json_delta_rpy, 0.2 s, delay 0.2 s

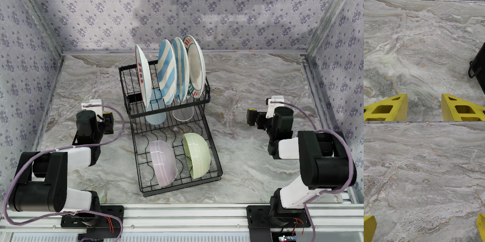R 378 -308 71, 89 0 -45, 0 -100 -1, 93. L 352 308 84, 88 4 -48, 6 -100 3, 28. Camera -186 3 947, 51 1 -86, 0 -100 -1

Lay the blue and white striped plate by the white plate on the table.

{"left": {"position": {"x": -26.6, "y": -15.4, "z": 25.8}, "rotation": {"roll": 0.9, "pitch": -2.0, "yaw": 1.8}, "grip": 0.23}}
